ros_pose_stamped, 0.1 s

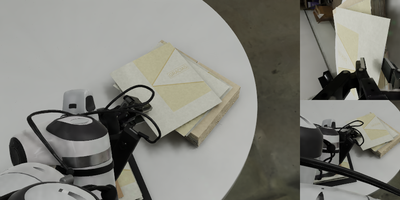R 585 130 78, 45 -73 -51, -23 46 -86, 32. Camera 1 217 1032, 54 -9 -84, -17 -98 0
pose: {position: {x: 0.5851, y: 0.1297, z: 0.0778}, orientation: {x: -0.218, y: 0.841, z: -0.472, w: 0.148}}
gripper: {position: 0.0325}

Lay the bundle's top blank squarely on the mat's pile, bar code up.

pose: {position: {x: 0.5952, y: 0.1260, z: 0.0647}, orientation: {x: -0.210, y: 0.839, z: -0.477, w: 0.156}}
gripper: {position: 0.0326}
